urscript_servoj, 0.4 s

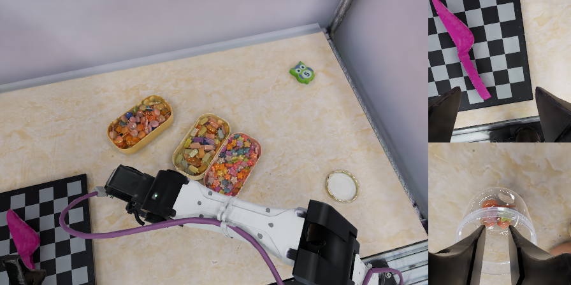R joints 55 127 108 -52 1 0, 276 85 53, 18 26 -95, 82 -58 0, 26. L joints 25 51 59 -64 21 27, 200 349 197, 62 -11 -78, -16 -99 1, 85. Camera 152 0 740, 36 -10 -93, -24 -97 1
servoj([0.9588, 2.2234, 1.8799, -0.9024, 0.0220, -0.0045]) # right
rq_move(179) # right
servoj([0.4348, 0.8936, 1.0265, -1.1083, 0.3655, 0.4766]) # left
rq_move(2) # left

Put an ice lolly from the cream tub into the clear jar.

servoj([0.9606, 2.2184, 2.0114, -1.0449, 0.0235, -0.0033]) # right
rq_move(180) # right
rq_move(0) # left
